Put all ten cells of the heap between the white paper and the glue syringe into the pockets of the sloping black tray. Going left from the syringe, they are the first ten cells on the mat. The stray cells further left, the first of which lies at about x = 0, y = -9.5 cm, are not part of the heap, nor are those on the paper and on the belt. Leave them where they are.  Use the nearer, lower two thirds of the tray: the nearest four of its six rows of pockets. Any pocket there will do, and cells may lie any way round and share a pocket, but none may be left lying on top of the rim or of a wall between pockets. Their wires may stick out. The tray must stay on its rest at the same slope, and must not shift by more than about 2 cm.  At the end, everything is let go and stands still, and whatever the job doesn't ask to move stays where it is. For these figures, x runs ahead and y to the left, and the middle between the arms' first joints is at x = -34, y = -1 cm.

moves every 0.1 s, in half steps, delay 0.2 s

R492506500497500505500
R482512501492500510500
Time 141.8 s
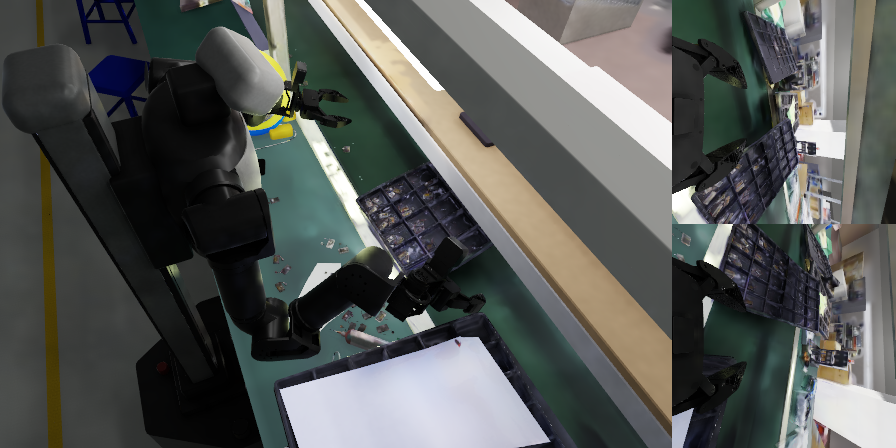C551 R579738407564558550562498422092e467733374 L514737560596526510510503401093e390733498

R470516505482492511500
R463518509473486509500
R451530508465480509500
R441536511461472510500
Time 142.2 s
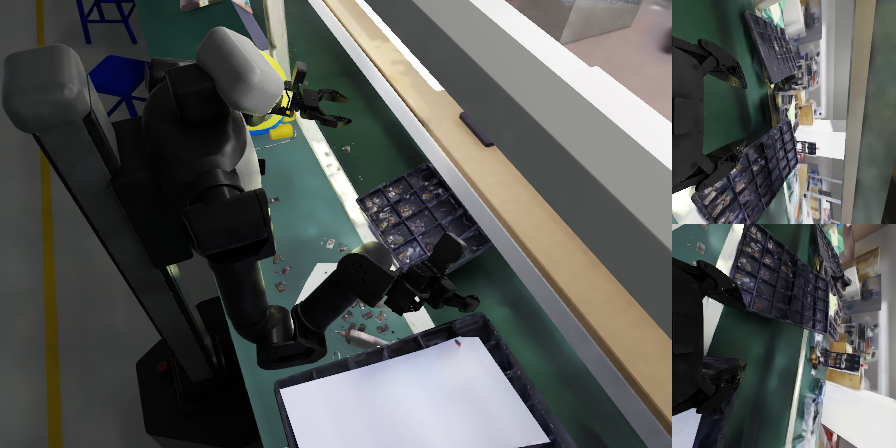C551 R573742407558568545565495424092e471731366 L514737560596526510510503401093e390733498

R432542509457466511500
R432542507453462512500
R430544510454454514500
R432544509454452516500
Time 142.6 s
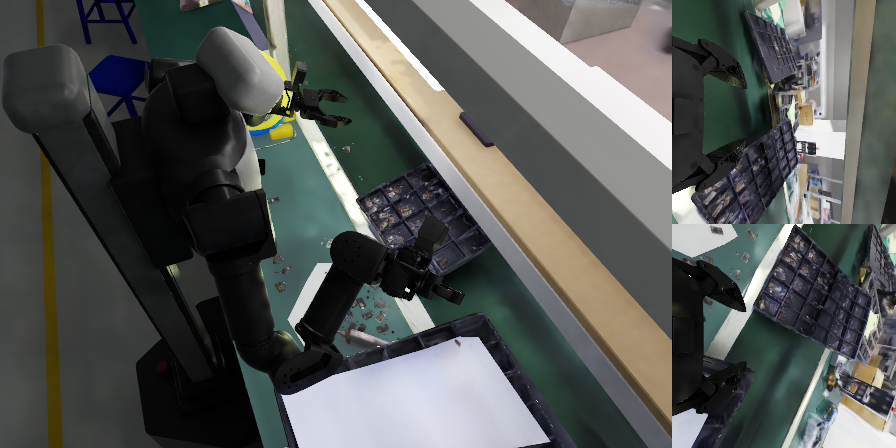C551 R562748408546582535578482441092e477723352 L514737560596526510510503401093e390733498

R433542505457450517500
R436542506461446516500
R445536502465446517500
R451530500470448518500e547452490
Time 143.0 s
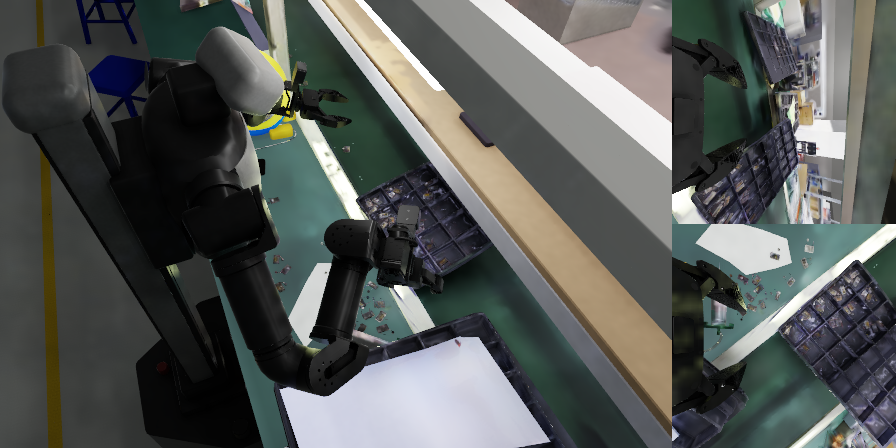C551 R546758410523596518597480485092e490710342 L514737560596526510510503401093e390733498

R463522499475452517500e544454493
R471516501477452516500
R479514499483458515500
R483512498488464511500
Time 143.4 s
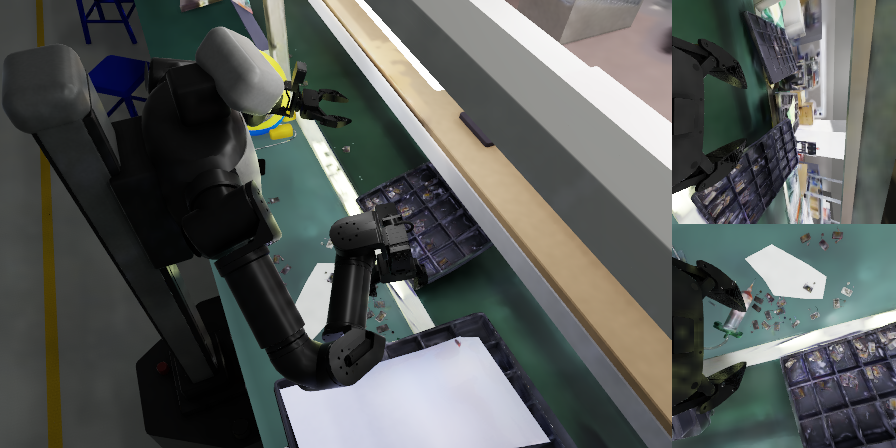C551 R536763411505600504597494525092e497702339 L514737560596526510510503401093e390733498

R489508497495472503500e517468487
R489508499498478500500e514464484
R495502497498488500500
hold
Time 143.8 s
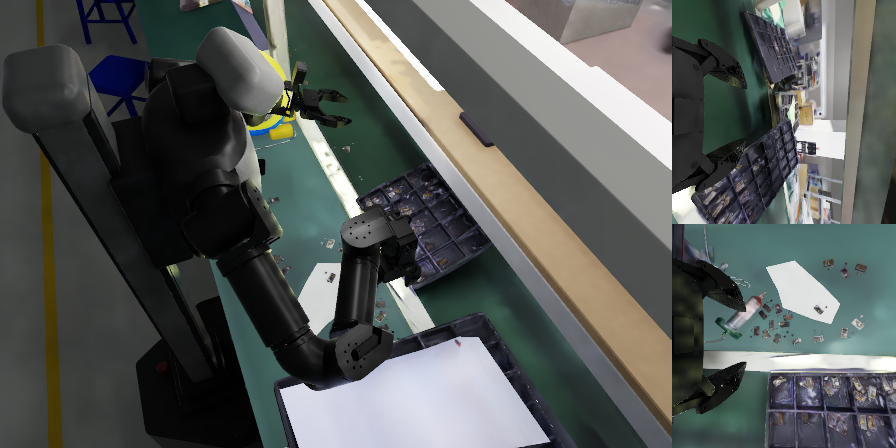C551 R534766411500600500590500544092e500699339 L514737560596526510510503401093e390733498

hold
hold
hold
R494510518500492500460
R490520535500486500460
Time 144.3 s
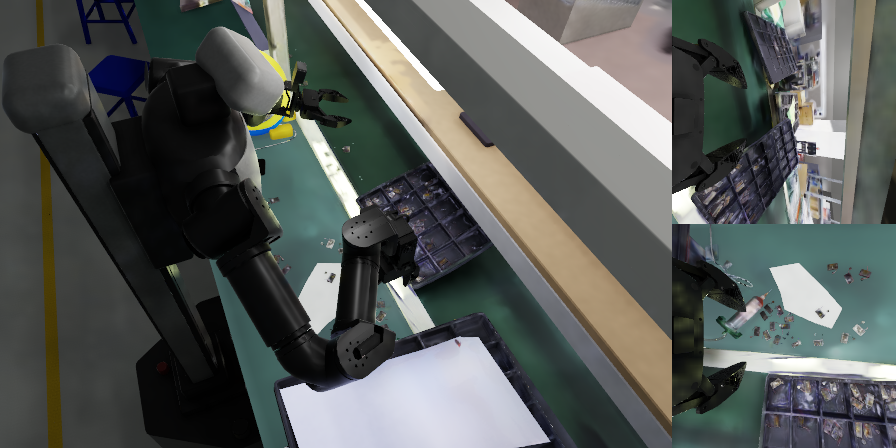C551 R533766411500600500588500547092e501697339 L514737560596526510510503401093e390733498

R480538569500478500460
R476550591500474500460e530532569
R470562594500470502464e528528571
R479568586500468500475
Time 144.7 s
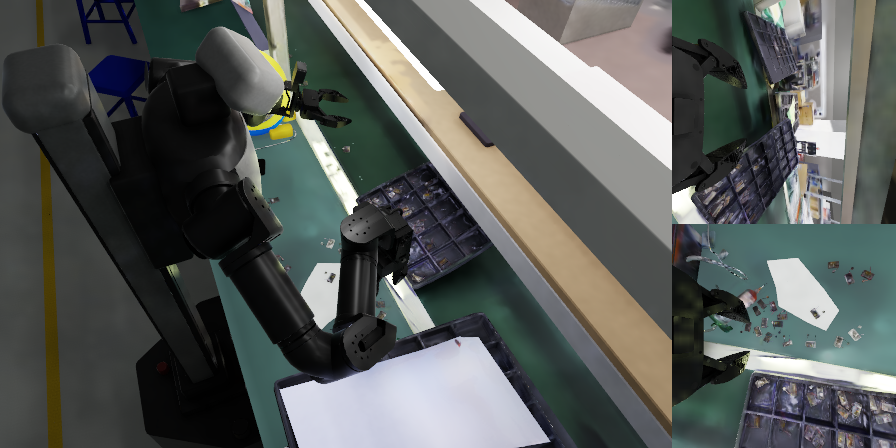C551 R531771421501600499582500557051e502702345 L514737560596526510510503401093e390733498

R483566556498472500487
R489558532498476500500
R497542513500486500500
R496530507500492500500
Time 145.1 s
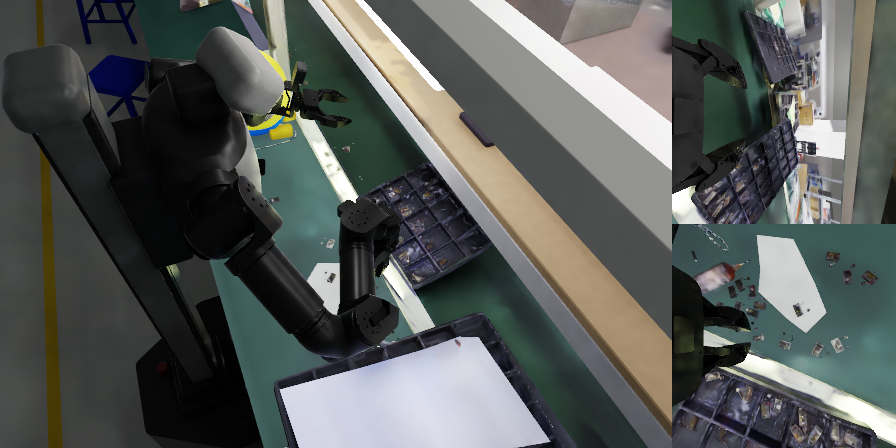C551 R527784435501600499568500573022e506707356 L514737560596526510510503401093e390733498

R496516501
R494506501
hold
hold
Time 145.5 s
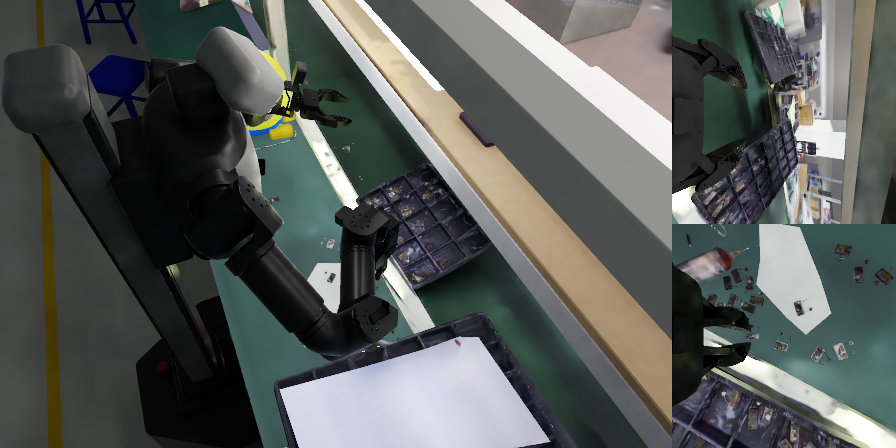C551 R527789436501600499564500577021e505708357 L514737560596526510510503401093e390733498

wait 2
R500506500
R500510498
R501512496500498502500
R501514496
R503508495500498500500
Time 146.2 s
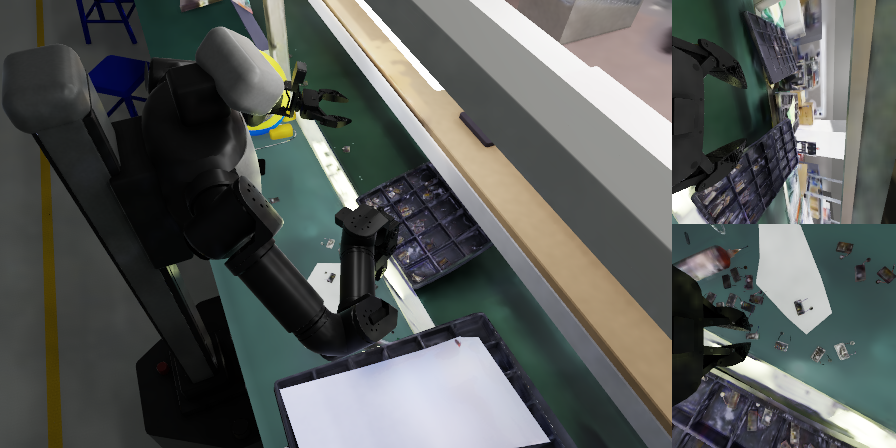C551 R527791437501600500563500577021e505708357 L514737560596526510510503401093e390733498

R503506497
R503510497
R501512498
R498512499
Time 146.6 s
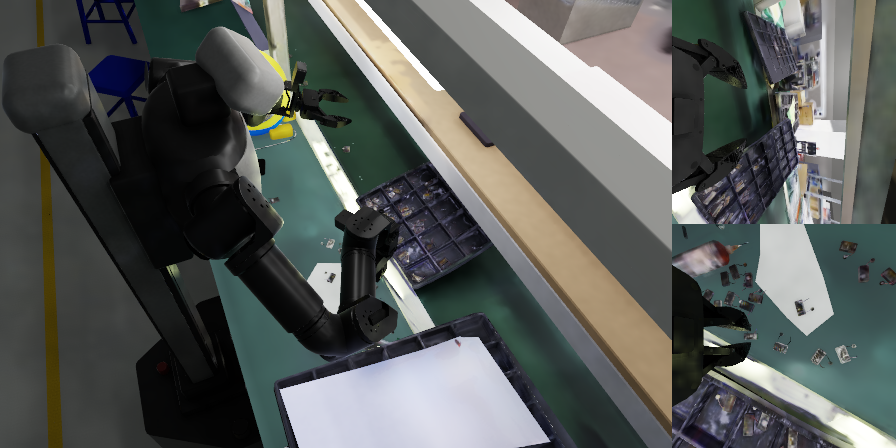C551 R527793436501600500562500578021e505708357 L514737560596526510510503401093e390733498

R498512500
R500500500
R500500500
R500500498
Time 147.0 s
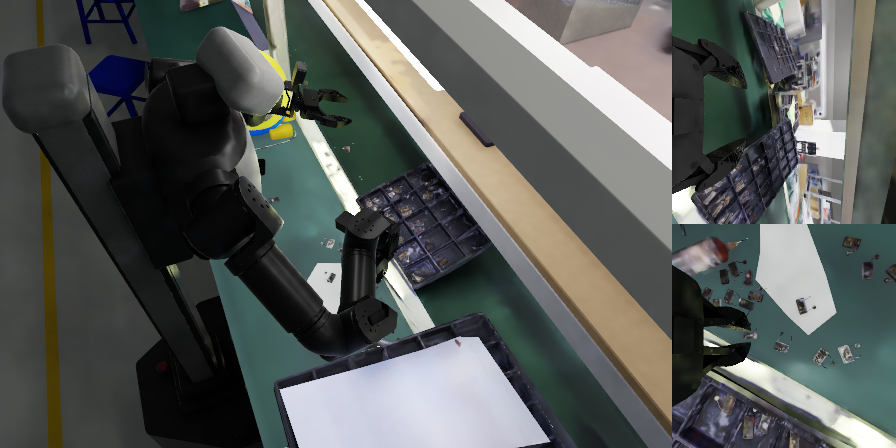C551 R528794436501600500562499578021e505709357 L514737560596526510510503401093e390733498

hold
R500502498
R500504498
R500504498500500500485
R500504498500500500485
R500504498500500500489
R500502498500500500495
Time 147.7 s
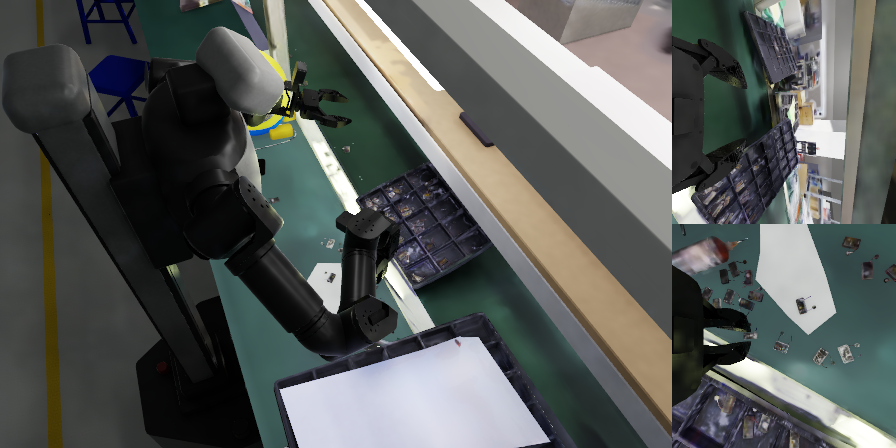C551 R528794436501600500562499578015e505709357 L514737560596526510510503401093e390733498

R500500498500500500495
R500500498500500500495
R500490498
R500480498
R502462500
R504448501
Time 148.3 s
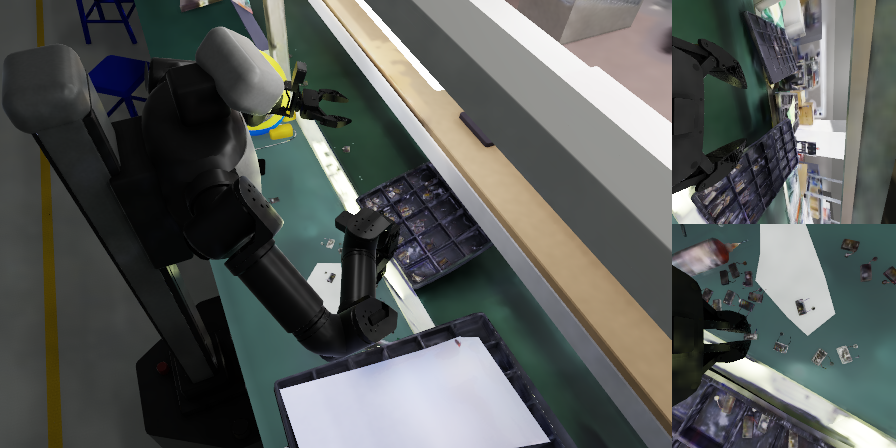C551 R527793436500600500562500578012e505708357 L514737560596526510510503401093e390733498

R507464502
R508486500
R506496499
R504496499
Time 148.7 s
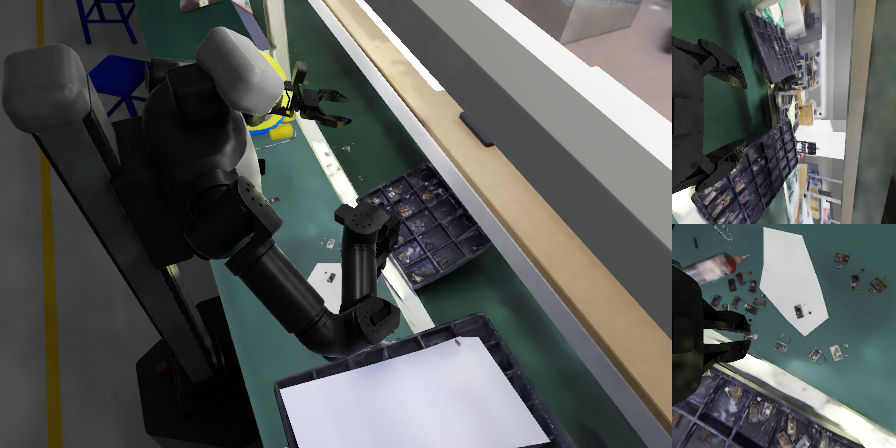C551 R527786436500600500562500579012e506707356 L514737560596526510510503401093e390733498

R504496499
R504496501
hold
hold
hold
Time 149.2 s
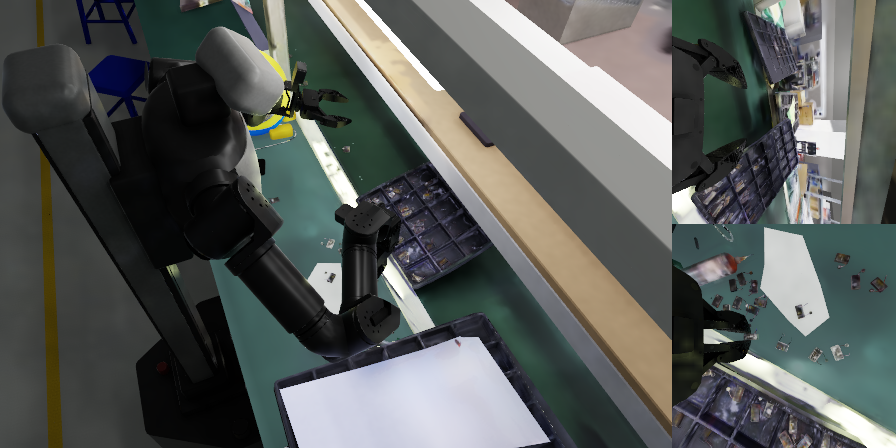C551 R527786436500600500562500578012e506706356 L514737560596526510510503401093e390733498

hold
R513486501501506498490
R523470502505512495490
R560462509508518490490
R585460511507524488490
R605462515509528487490
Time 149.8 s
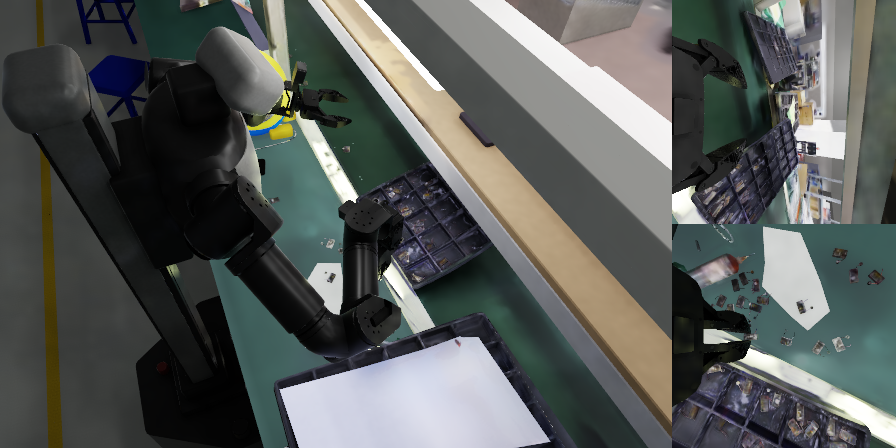C551 R531782436503600502567496574012e507706356 L514737560596526510510503401093e390733498

R608466520511528487490
R593486516509528487490
R570506515510526489490
R540522510508520492490
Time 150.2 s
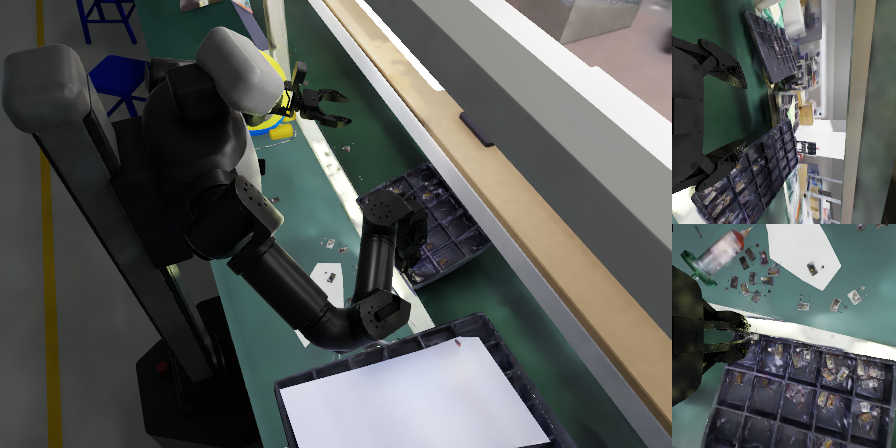C551 R552775439513599507579485559012e509705359 L514737560596526510510503401093e390733498

R522526505506518492490
R505526505503510497490
R499520504
R500512502500500500514
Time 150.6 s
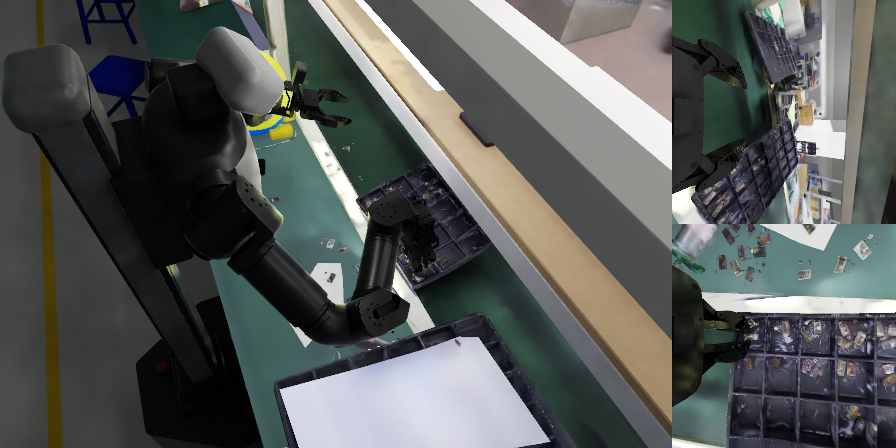C551 R561778441521597509586477546012e509707363 L514737560596526510510503401093e390733498

R499508502500500500509
R497504503500498500507
R497504503
R499504502
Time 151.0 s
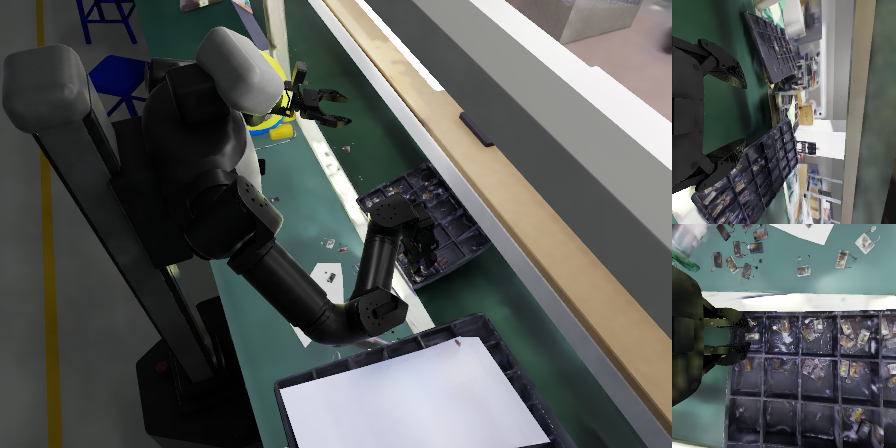C551 R561780441521597509586477545019e508708363 L514737560596526510510503401093e390733498

hold
R496502501
hold
hold
hold
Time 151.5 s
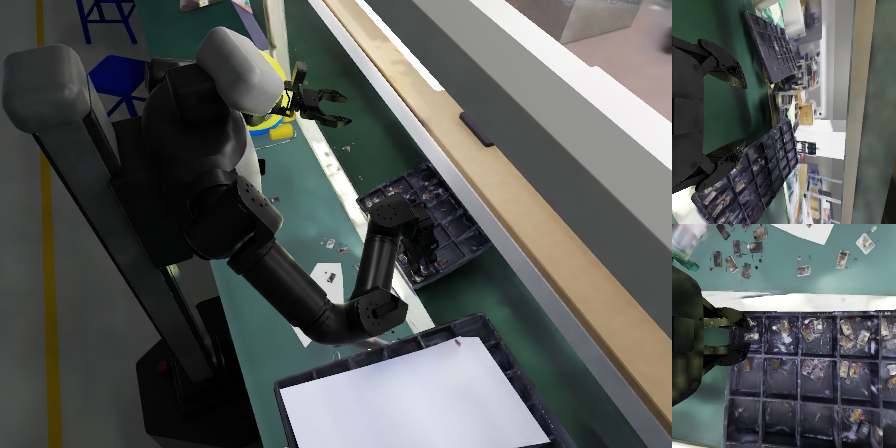C551 R561780441521597510586477545020e508708363 L514737560596526510510503401093e390733498

hold
R492482494
R484462487499498502500
R459466459495490505500
R439476437495484505500
R421506417492476510519
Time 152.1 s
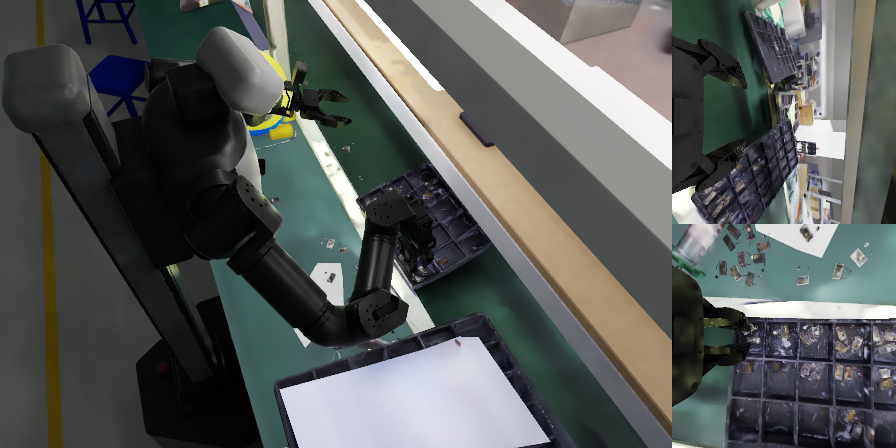C551 R557776439519598509585479548020e508706360 L514737560596526510510503401093e390733498

R415524410491472513519
R420534411489472513514
R425536418489470513505
R448540441488474511500
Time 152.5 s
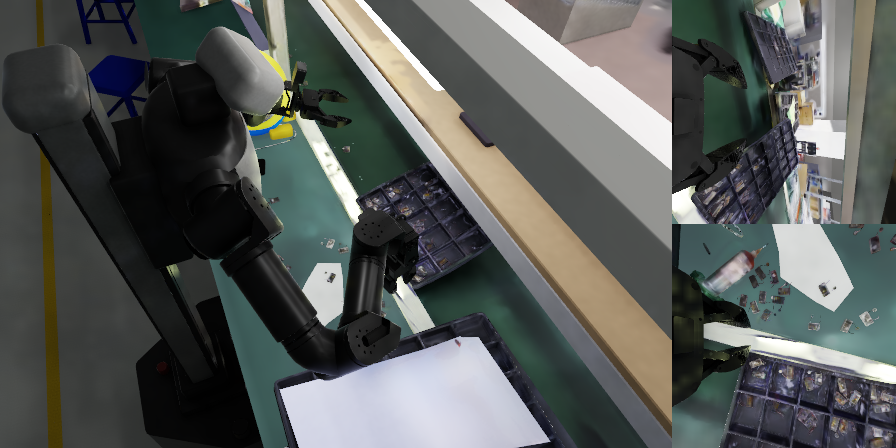C551 R539779421509599506574489566037e502700343 L514737560596526510510503401093e390733498

R467544459488476511500
R485538481494482508500
R499528488495490505500
R503514495
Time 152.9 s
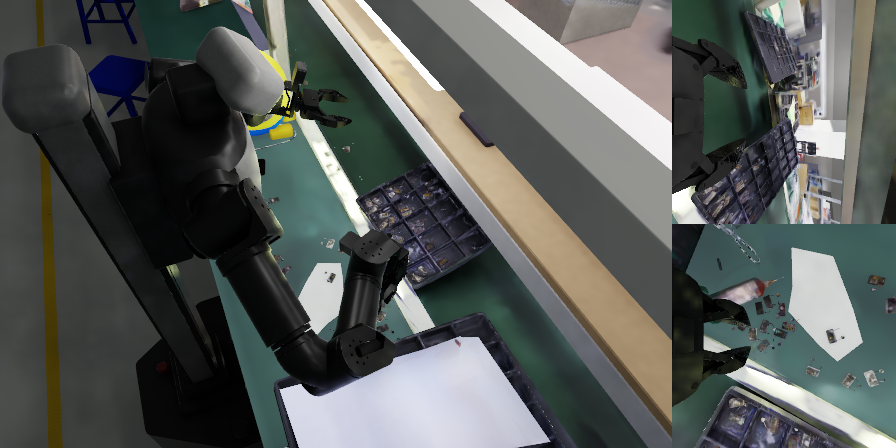C551 R531787413501600500561499579038e500696337 L514737560596526510510503401093e390733498

R502504500
hold
hold
hold
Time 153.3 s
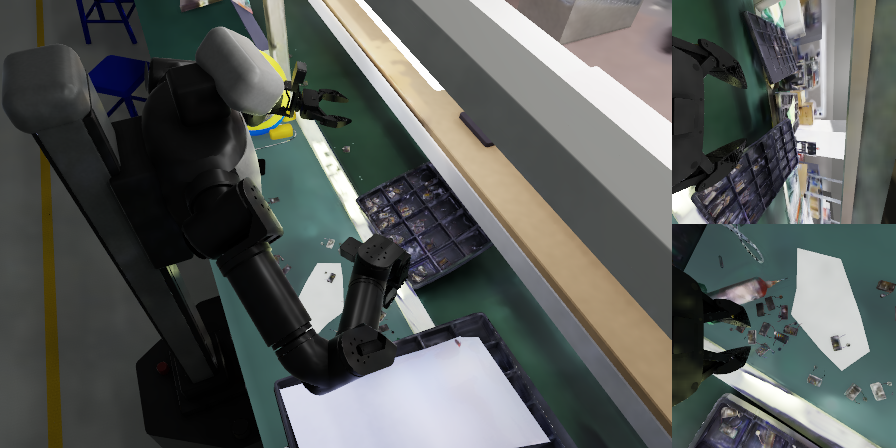C551 R531789412500600499560501580038e500697337 L514737560596526510510503401093e390733498

R500510500
R502520500500496500500
R500520500
R500518498
R500514500
R500512498
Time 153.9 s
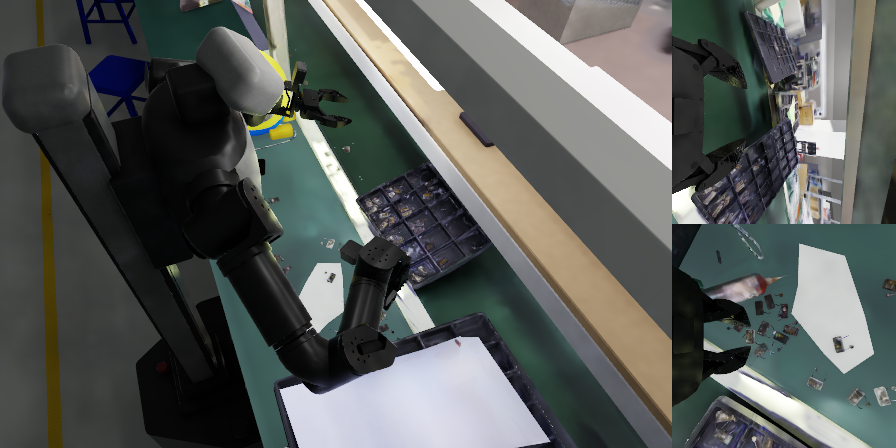C551 R531793412500600499558500581038e500697338 L514737560596526510510503401093e390733498

R500506500500500498483
R500502500500500500483
R498502500502500500487
R498502500502500500491
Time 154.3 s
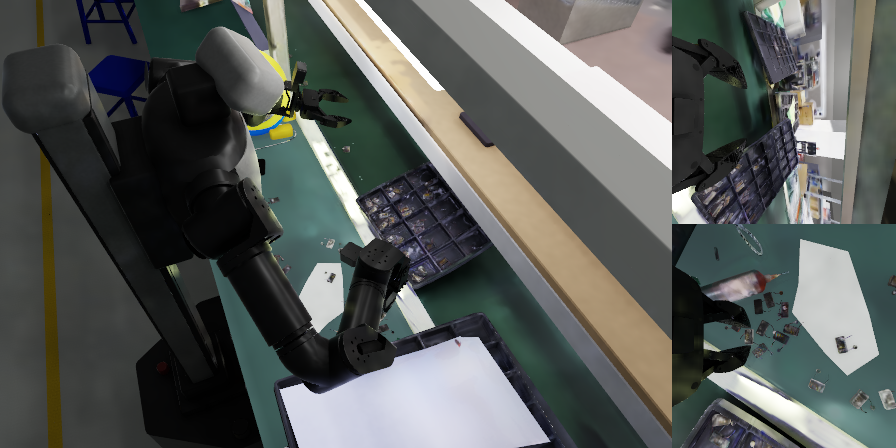C551 R531794412500600499558501581032e500698338 L514737560596526510510503401093e390733498

R498502499500500500491
R498502499498500500491
R497492497
R500482498
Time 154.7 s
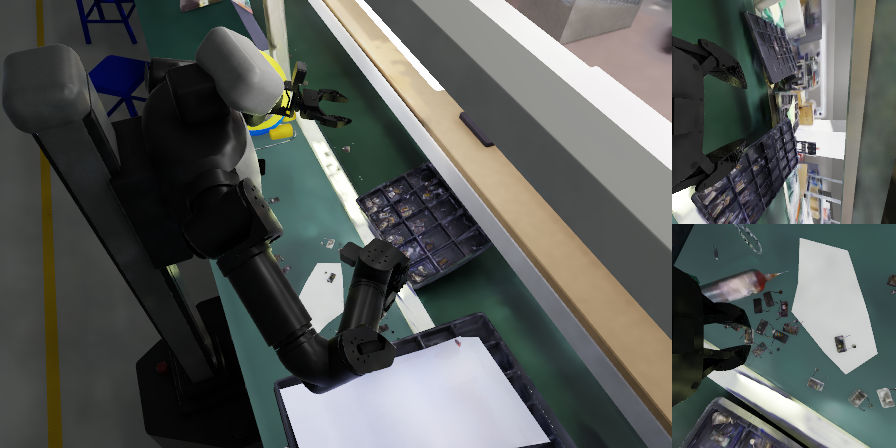C551 R531794412501600500558500581030e500698338 L514737560596526510510503401093e390733498

R502462500
R506446500
R509462502
R509486502
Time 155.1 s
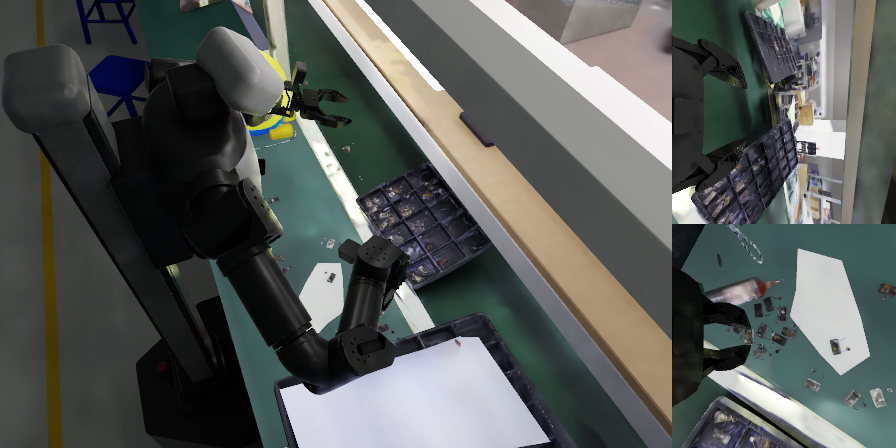C551 R530789412499600499558501581030e500697338 L514737560596526510510503401093e390733498

R506496499
R504496499
R504496499
R504496499
R504496501
R504498501
hold
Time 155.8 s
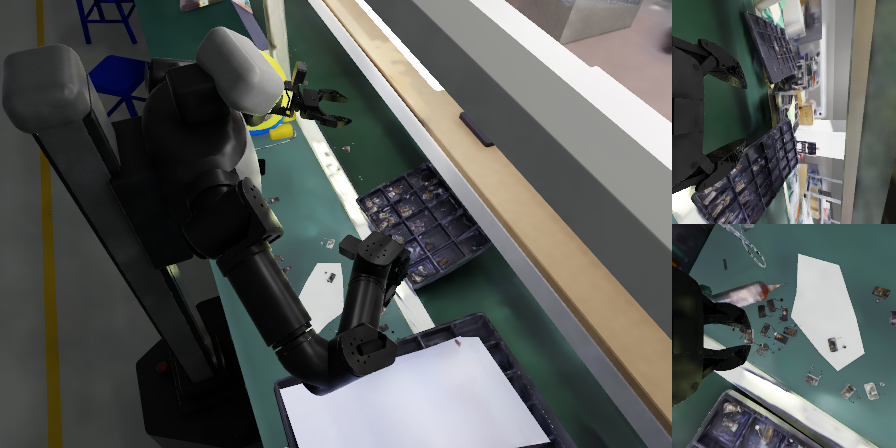C551 R531786412500600499558501581030e500695337 L514737560596526510510503401093e390733498

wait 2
R507486511503506497490
R512470522505512497490
R526464555507516494490
R540466585508520492490
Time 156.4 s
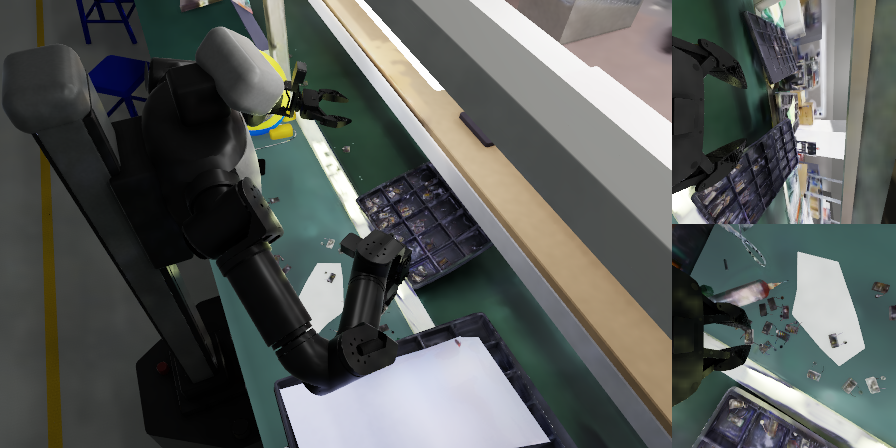C551 R532784413502600500561499579030e501696338 L514737560596526510510503401093e390733498

R550470605510522489490
R554472608510524489490
R550476607510526489490
R550480605510526489490
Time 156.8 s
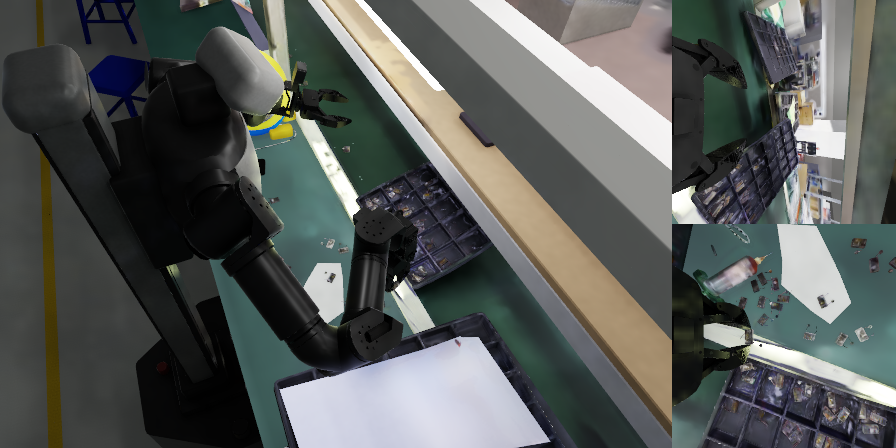C551 R541777429509600504573491568030e505702349 L514737560596526510510503401093e390733498

R538498585508522492490
R533512564506520492490
R522524536504516493490
R512526522505512495490
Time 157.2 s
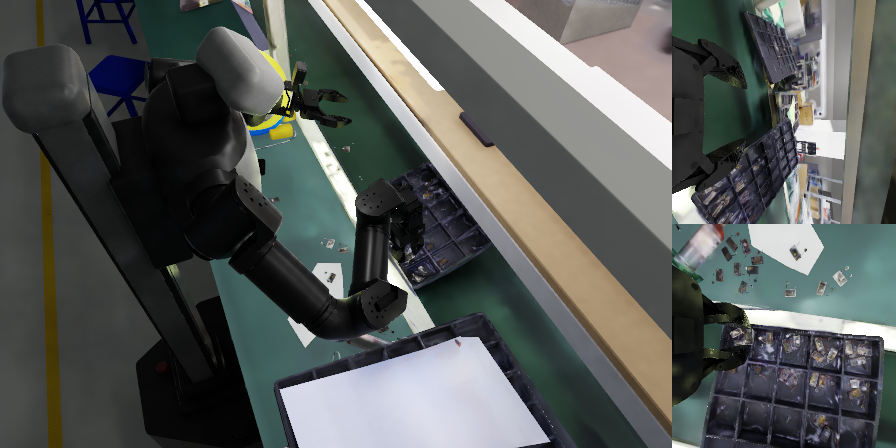C551 R551775448517598509583481552030e509708367 L514737560596526510510503401093e390733498

R502528508502506500490
R499522504
R501512504500500500514
R499506502500500500509
